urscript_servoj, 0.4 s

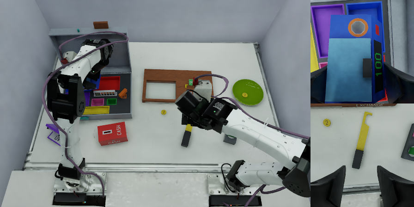R joints 52 71 61 -56 32 49, 214 -143 195, 62 -5 -78, -7 -100 1, 54. L joints -10 124 106 -74 -42 -101, 429 318 129, 10 67 -74, 99 -4 10, 76. Camera -166 6 976, 49 0 -87, 1 -100 0
servoj([0.9053, 1.2336, 1.0572, -0.9747, 0.5514, 0.8496]) # right
rq_move(99) # right
servoj([-0.1814, 2.1571, 1.8450, -1.2894, -0.7374, -1.7656]) # left
rq_move(35) # left

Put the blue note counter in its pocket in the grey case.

rq_move(96) # right
servoj([-0.1332, 2.3542, 2.0586, -1.4498, -0.9481, -1.8689]) # left
rq_move(73) # left
